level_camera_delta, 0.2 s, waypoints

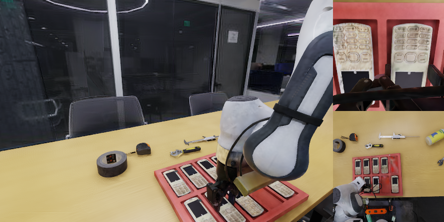R 182 440 392, -1 100 0, -91 -1 -42, 55. Camera 473, 0 31 95, 100 0 0

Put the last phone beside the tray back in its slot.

R500500500500500500519
